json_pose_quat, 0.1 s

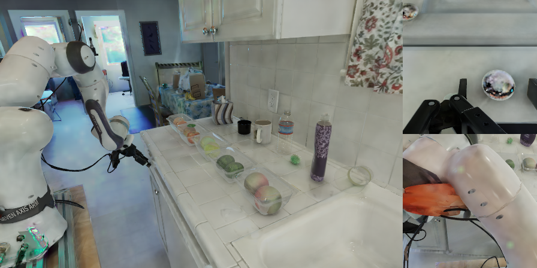R 458 424 -128, 63 -8 -77, 12 99 -1, 67. Camera 166 -698 489, 46 80 -38, 85 -52 -6
{"arm": {"position": [0.458, 0.424, -0.128], "rotation": [0.339, 0.054, 0.939, -0.026], "gripper": 0.067}}

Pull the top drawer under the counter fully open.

{"arm": {"position": [0.455, 0.424, -0.132], "rotation": [0.326, 0.055, 0.944, -0.018]}}
